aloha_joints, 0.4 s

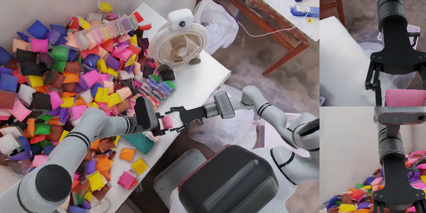R joints -6 108 -102 -61 -53 -79 53, 260 -74 129, 37 93 -3, 93 -37 0, 63. L joints -99 -83 21 -71 160 42 -60, 273 -44 117, -23 -57 -79, -93 38 0, 48. Camera 180 42 849, 21 -16 -97, -61 -79 0
[-1.720, -1.455, 0.375, -1.242, 2.787, 0.734, -1.056, 0.75, -0.111, 1.889, -1.773, -1.063, -0.920, -1.375, 0.934, 0.98]

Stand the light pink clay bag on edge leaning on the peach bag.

[-1.758, -1.477, 0.429, -1.240, 2.694, 0.744, -1.007, 0.44, -0.111, 1.889, -1.773, -1.063, -0.919, -1.375, 0.934, 0.99]
